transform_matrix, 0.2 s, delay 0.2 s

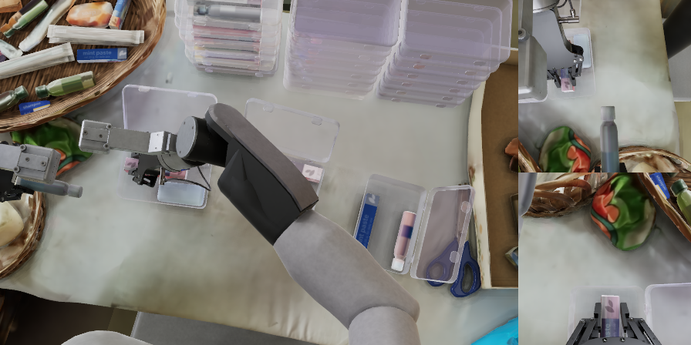R 336 234 65, -8 53 -84, 99 14 -1, 22. L 248 363 165, 2 -26 -97, -100 -9 0, 22. Camera 166 -34 1118, 20 6 -98, 27 -96 0
right matrix: -0.112 0.990 -0.084 0.336 0.835 0.140 0.532 0.234 0.539 -0.010 -0.843 0.065; gripper: 0.022
left matrix: 0.084 -0.996 0.020 0.248 -0.962 -0.087 -0.260 0.363 0.261 0.003 -0.965 0.165; gripper: 0.022

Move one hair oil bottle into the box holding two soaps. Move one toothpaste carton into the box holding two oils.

right matrix: -0.119 0.990 -0.079 0.339 0.838 0.143 0.526 0.231 0.532 -0.003 -0.847 0.045; gripper: 0.010
left matrix: 0.084 -0.996 0.021 0.249 -0.961 -0.087 -0.261 0.363 0.262 0.002 -0.965 0.165; gripper: 0.011
